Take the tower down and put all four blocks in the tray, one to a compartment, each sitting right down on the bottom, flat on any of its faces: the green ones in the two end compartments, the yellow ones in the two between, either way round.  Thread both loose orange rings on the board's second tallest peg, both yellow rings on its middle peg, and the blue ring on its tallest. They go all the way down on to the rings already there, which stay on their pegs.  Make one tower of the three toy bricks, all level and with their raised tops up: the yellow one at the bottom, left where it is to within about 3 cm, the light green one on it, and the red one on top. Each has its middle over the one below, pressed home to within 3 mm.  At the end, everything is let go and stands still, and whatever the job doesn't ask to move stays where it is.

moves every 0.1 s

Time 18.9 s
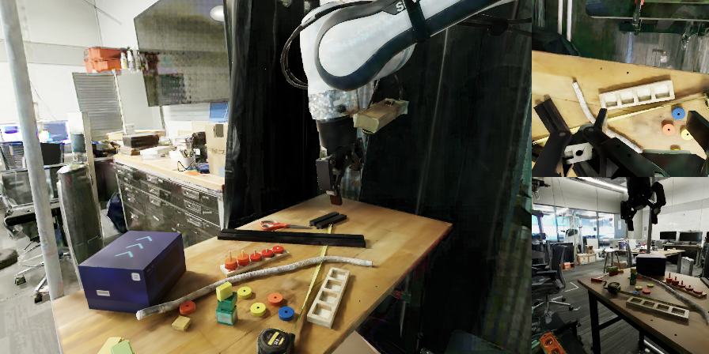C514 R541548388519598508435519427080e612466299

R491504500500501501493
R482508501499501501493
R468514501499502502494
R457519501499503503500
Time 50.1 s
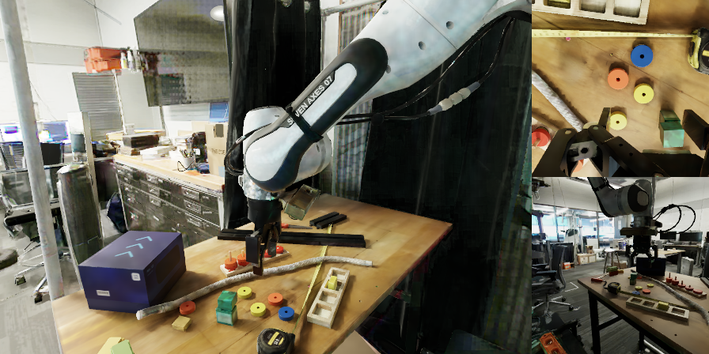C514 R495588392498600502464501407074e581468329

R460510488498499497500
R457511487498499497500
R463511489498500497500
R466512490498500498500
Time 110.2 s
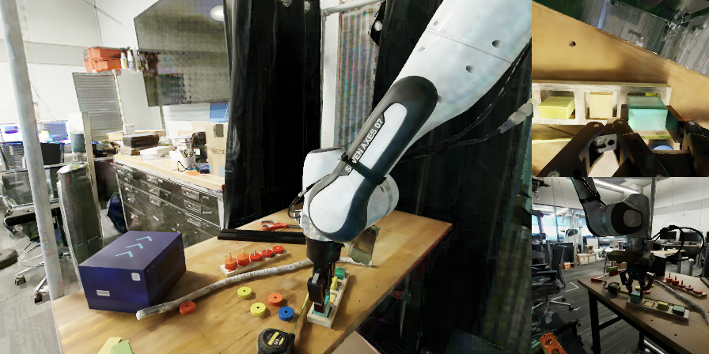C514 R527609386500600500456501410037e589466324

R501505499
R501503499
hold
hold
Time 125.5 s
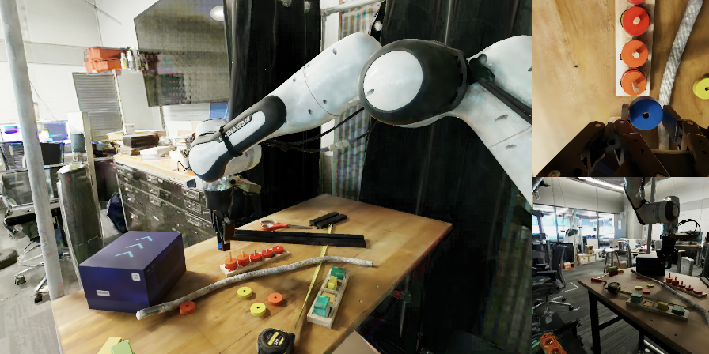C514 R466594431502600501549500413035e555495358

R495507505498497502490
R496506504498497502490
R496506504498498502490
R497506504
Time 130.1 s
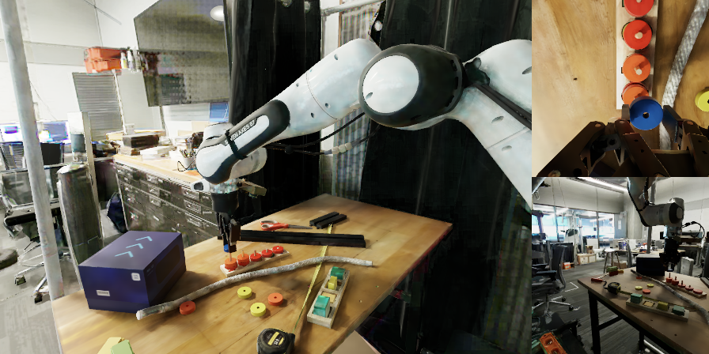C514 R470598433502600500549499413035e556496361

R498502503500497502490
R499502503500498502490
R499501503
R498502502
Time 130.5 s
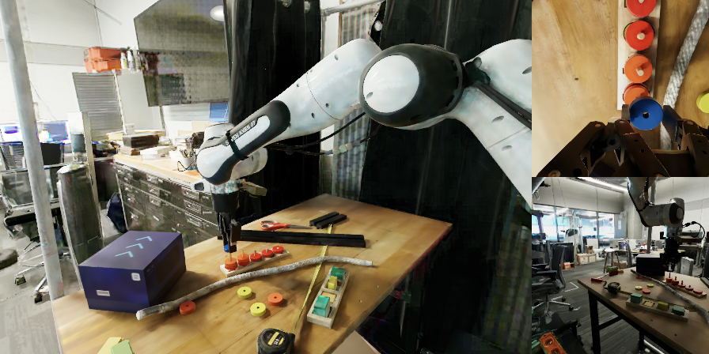C514 R470598434501600500550499413035e556496361

R498502502
R498502500
R498502499
R498502499
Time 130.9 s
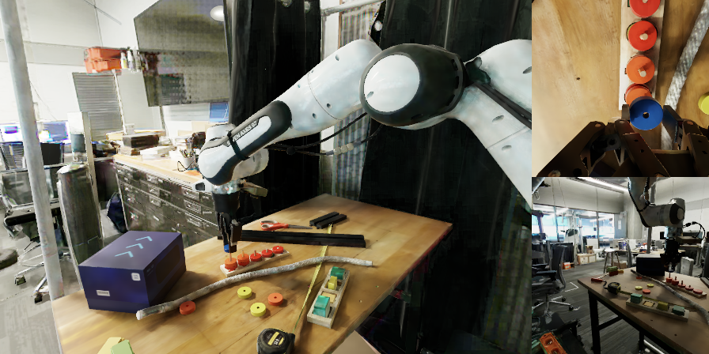C514 R470598434500600500551500414035e557496361

R498502499
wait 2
R500502501
R500502501
R500502501
R499502501
R499502501
R499503501
R499503501
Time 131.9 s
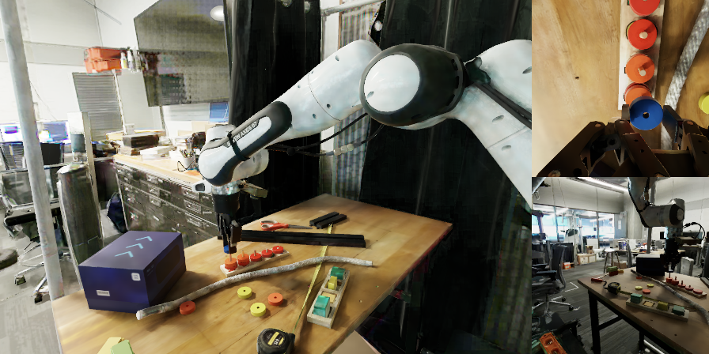C514 R470599434500600500551500414035e557496361

R499503501
R499502501
hold
hold
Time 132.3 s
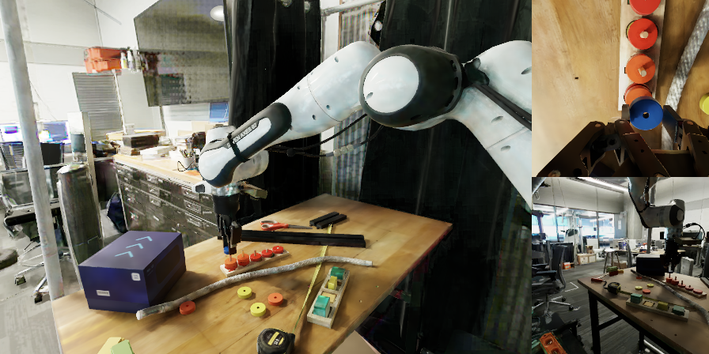C514 R470600434500600500551500414035e557496361

R499501501
hold
hold
R500501501
hold
R500501501
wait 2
R500501501
hold
R500501501
hold
R500501501
hold
R500501501
R500501500
R500504500
R500506500
R499508500
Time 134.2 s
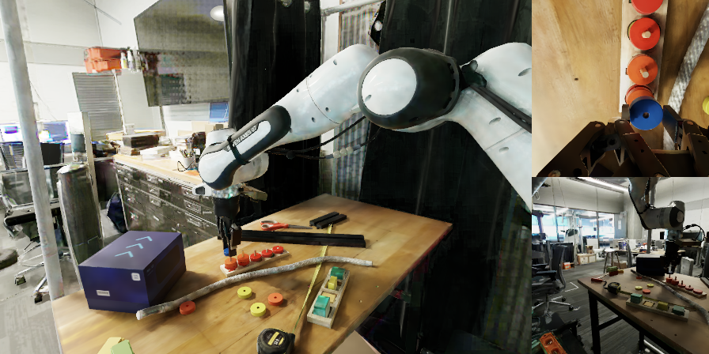C514 R469601434500600500551500414035e556497362

R499508500
R500508500
R500508500
R500508501
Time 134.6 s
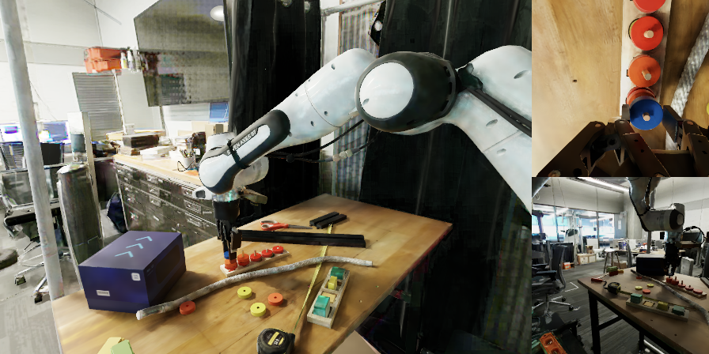C514 R469604434500600500551500414035e556498362

R499508500
R499508500
R499508500
R500506500
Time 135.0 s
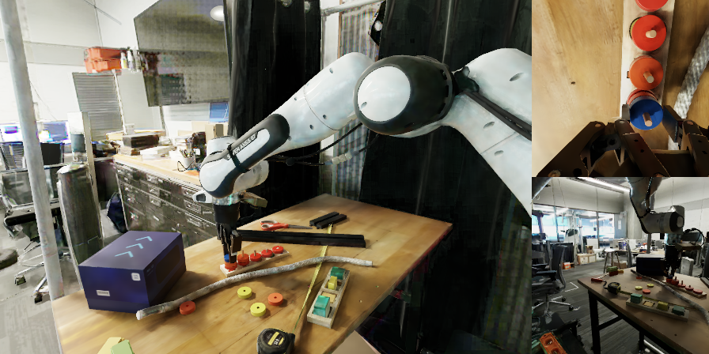C514 R469606435500600500551500414035e555499363

R500505499
R501503499
hold
hold
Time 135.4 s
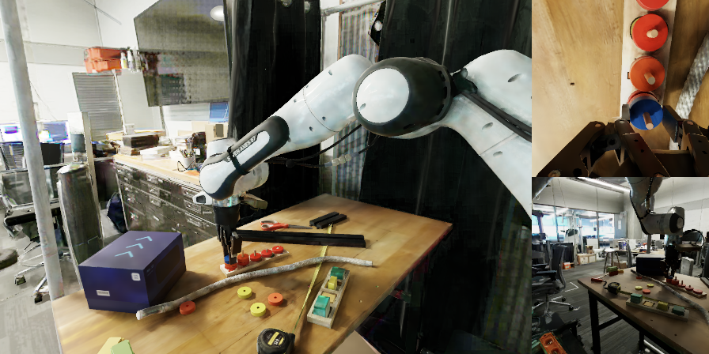C514 R469607435500600500551500414035e555500363

hold
R501500499500500500514
R501500499500500500514
R501500499500500500514
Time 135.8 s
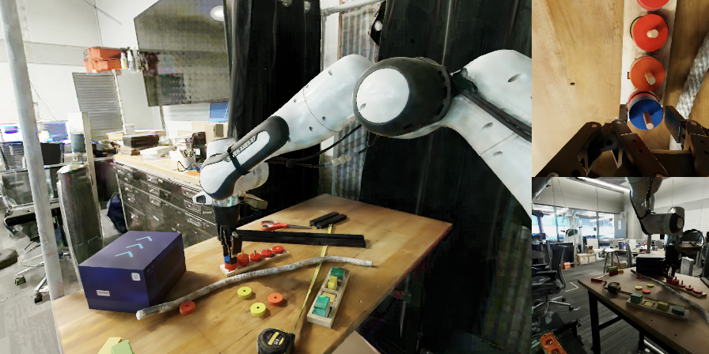C514 R469607435500600500551500414045e555500363

R501500499500500500509
hold
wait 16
R501496499
R502493498
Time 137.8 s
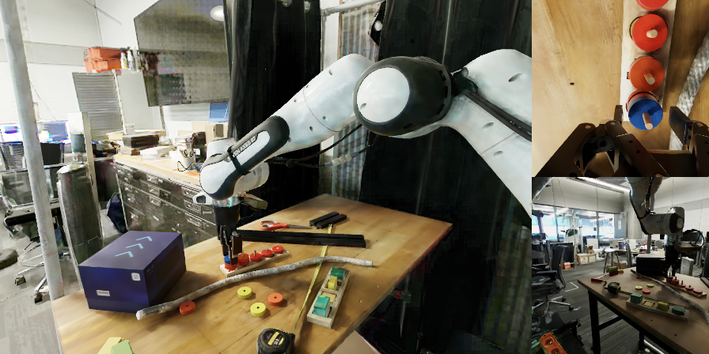C514 R469607434499600500551500414049e555499363

R502488498
R503484497
R512471487500500499510
R521461477499500499510
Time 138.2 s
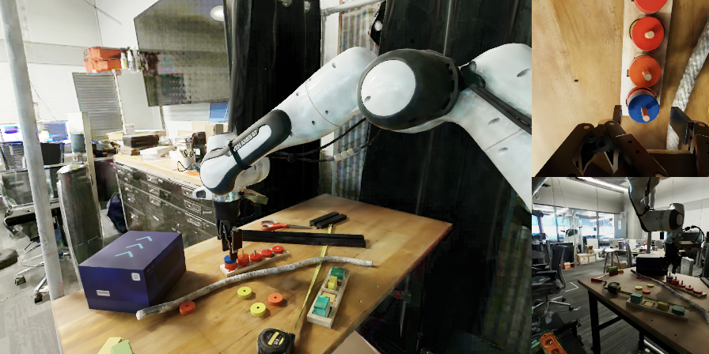C514 R470602434499600501551502414055e557496361

R530462466499500499508
R536467459
R538475454
R529485463
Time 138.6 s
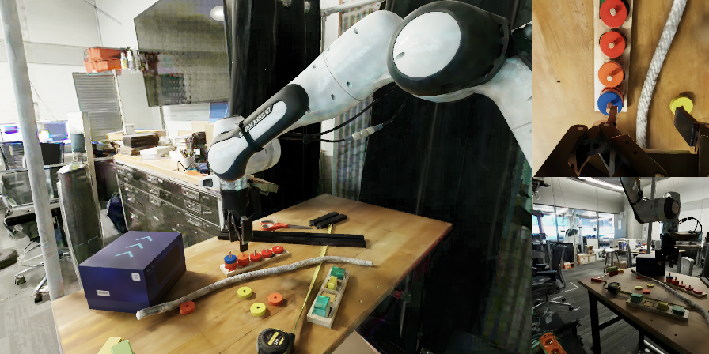C514 R479593426501600502552501414060e564485354

R528494463
R527500462
R530503459498501502500
R523501466
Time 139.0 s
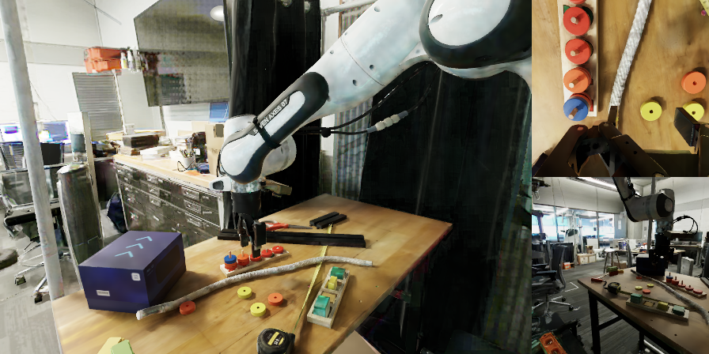C514 R487593417501600501552500414060e570478347

R522506467
R522511468
R522516467
R517514472
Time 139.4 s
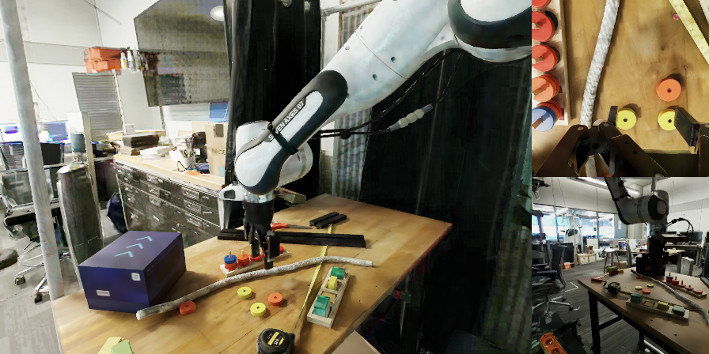C514 R495597408501600501551500414060e574474342

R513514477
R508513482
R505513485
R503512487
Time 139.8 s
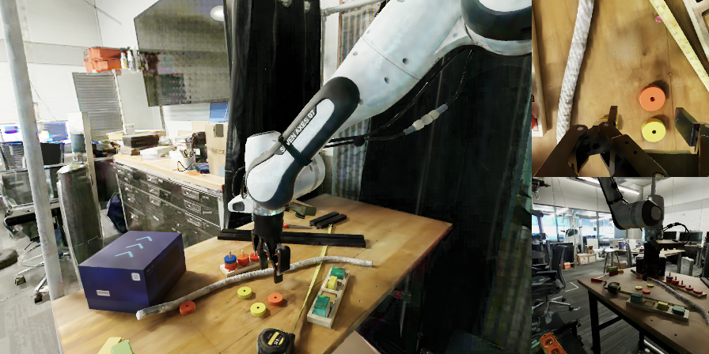C514 R499602403501600501552500414060e575473340

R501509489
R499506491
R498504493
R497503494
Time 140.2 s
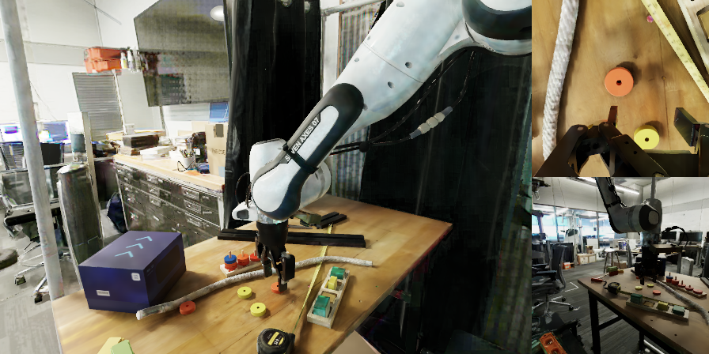C514 R501606401501600501552500414060e575473340

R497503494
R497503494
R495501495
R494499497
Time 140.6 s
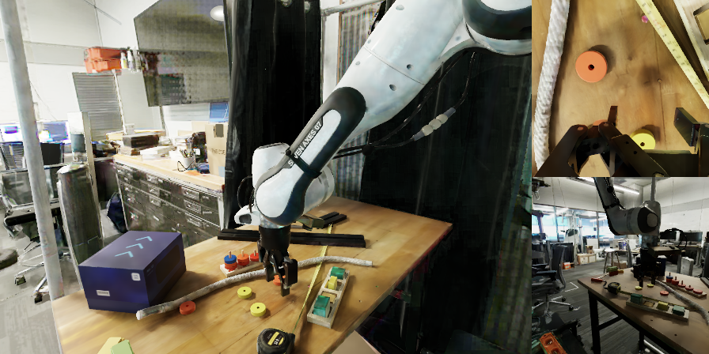C514 R503608400501600501552500414060e576473340

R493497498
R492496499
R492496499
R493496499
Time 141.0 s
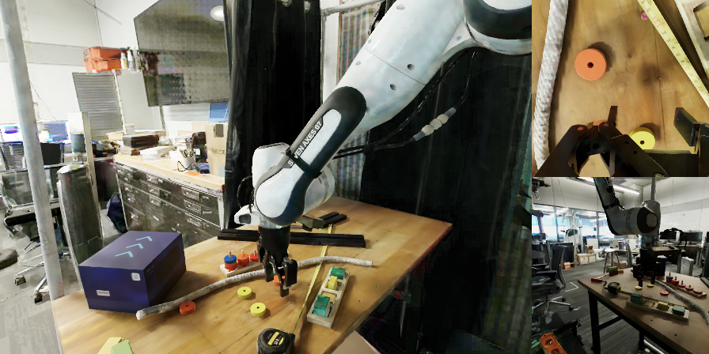C514 R502608399500600501551500414060e576472340

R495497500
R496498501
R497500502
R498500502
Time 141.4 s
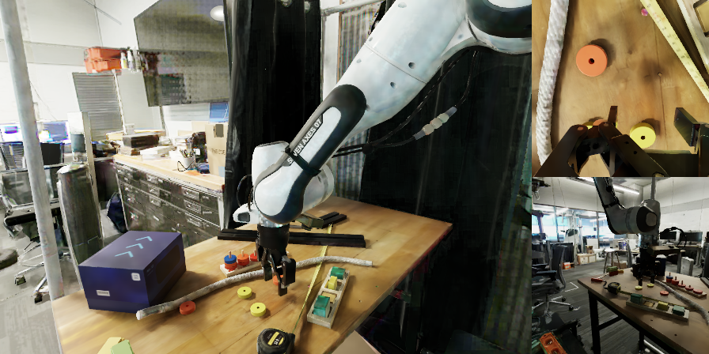C514 R501607399499600501551501414060e576472340

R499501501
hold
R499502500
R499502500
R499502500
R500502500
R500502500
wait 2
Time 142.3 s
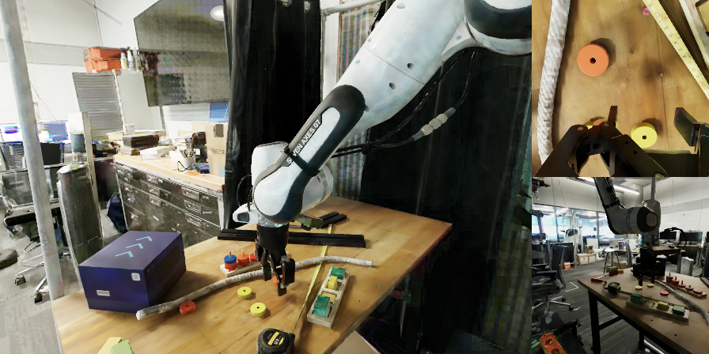C514 R501607399499600500551501414060e576472340

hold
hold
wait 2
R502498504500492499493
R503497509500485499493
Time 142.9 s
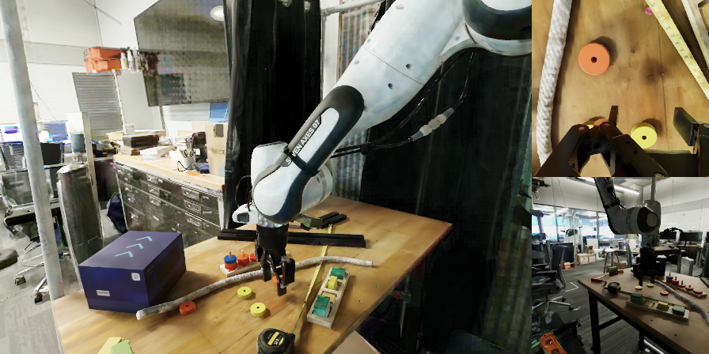C514 R501607400499600500554500416055e576473340

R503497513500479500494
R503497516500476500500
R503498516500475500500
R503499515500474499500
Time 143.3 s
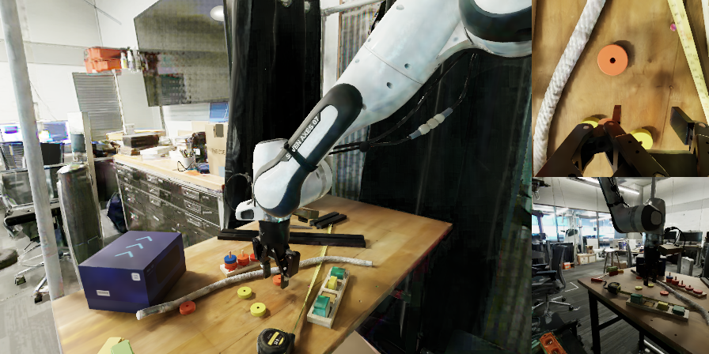C514 R502606404499600500572501431052e576473342

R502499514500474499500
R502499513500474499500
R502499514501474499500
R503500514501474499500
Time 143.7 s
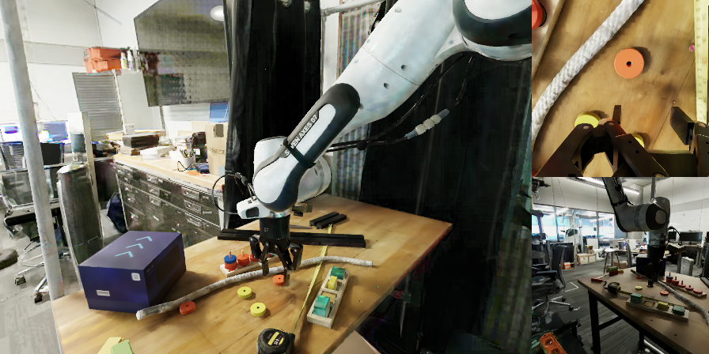C514 R502605407499600499587501451052e576474344

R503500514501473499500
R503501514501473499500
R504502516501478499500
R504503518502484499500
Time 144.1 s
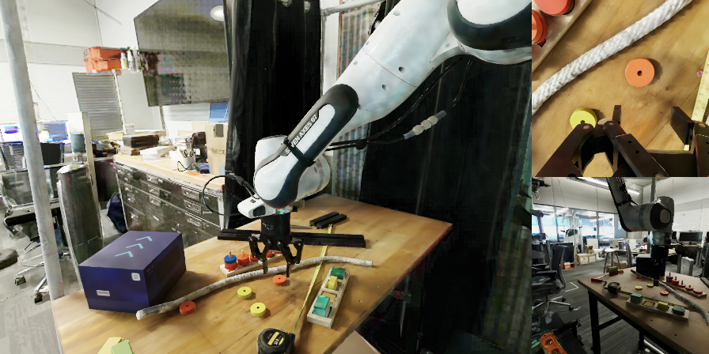C514 R503605411498600498596501473052e577475346

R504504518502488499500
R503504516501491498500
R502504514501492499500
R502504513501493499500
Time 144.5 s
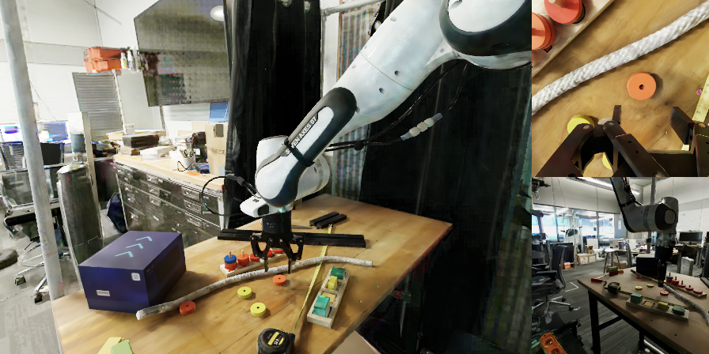C514 R504606415499600499598501482052e576476348

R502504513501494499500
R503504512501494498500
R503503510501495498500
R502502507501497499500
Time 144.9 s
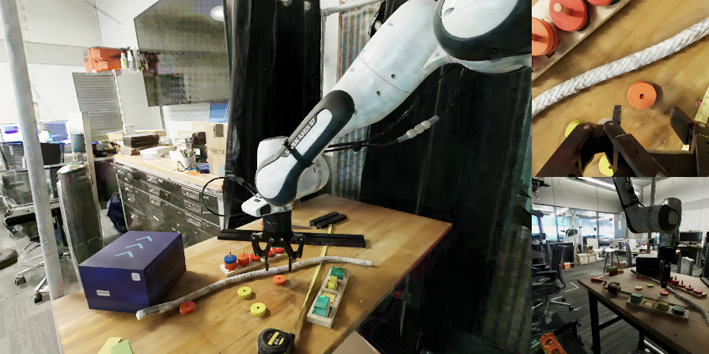C514 R504606418499600498599501487052e576477350

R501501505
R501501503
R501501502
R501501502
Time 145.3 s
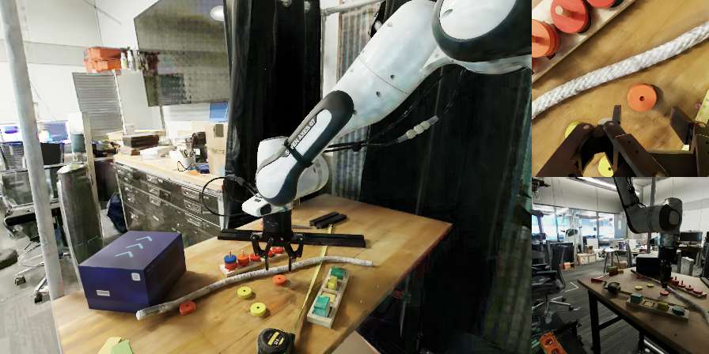C514 R504607418499600499599501488052e576477350

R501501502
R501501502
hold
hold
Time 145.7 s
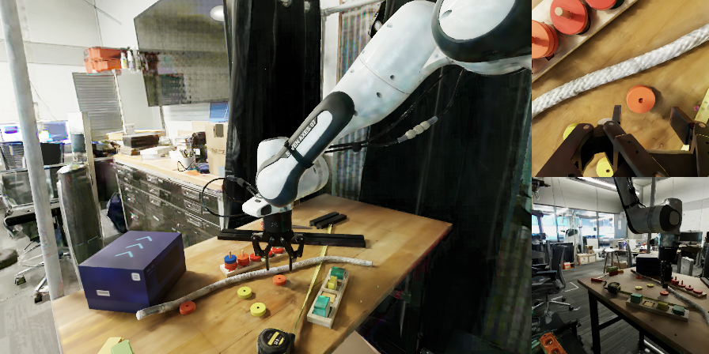C514 R505607419499600499599500489052e576477351

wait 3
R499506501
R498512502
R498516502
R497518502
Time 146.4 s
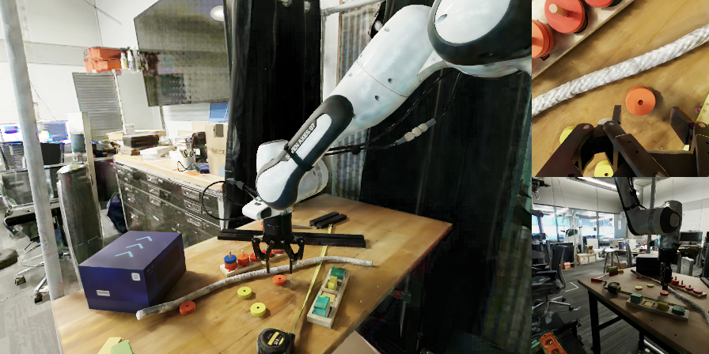C514 R505609419500600499599499489052e576478352

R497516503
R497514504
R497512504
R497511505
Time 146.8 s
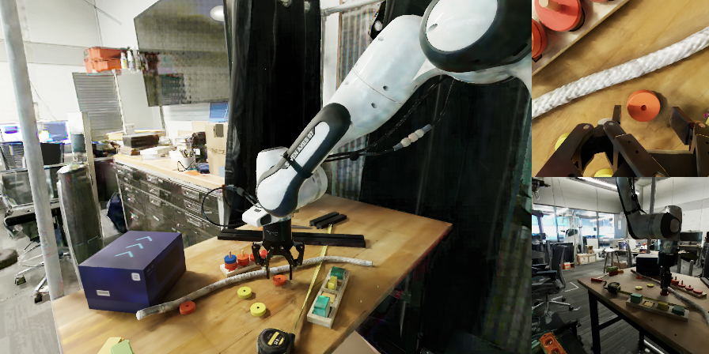C514 R505613418501600498599499489052e574480354

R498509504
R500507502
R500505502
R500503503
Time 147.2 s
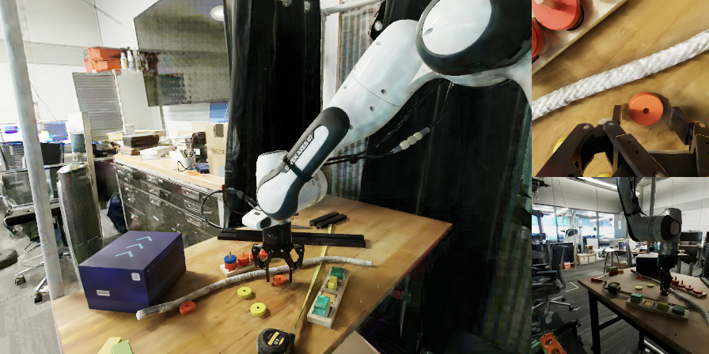C514 R505615418501600498599499489052e574481355

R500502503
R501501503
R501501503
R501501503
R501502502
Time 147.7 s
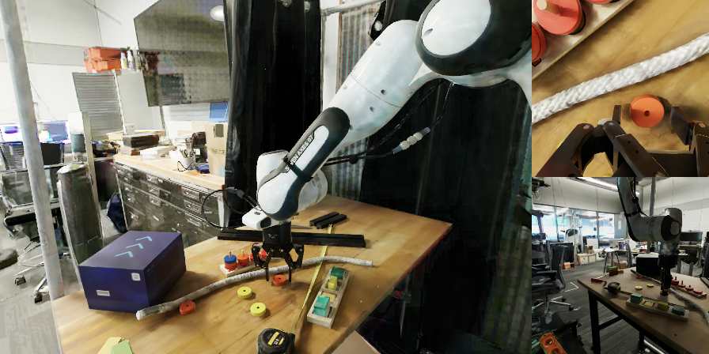C514 R504615419500600499599500488052e574481355

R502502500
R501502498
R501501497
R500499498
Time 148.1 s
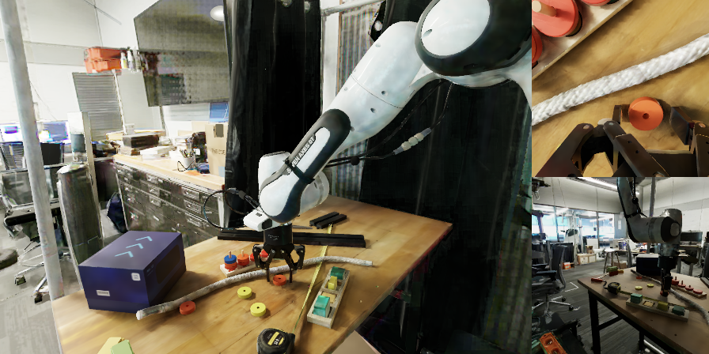C514 R505616419499600499599501488052e574481355

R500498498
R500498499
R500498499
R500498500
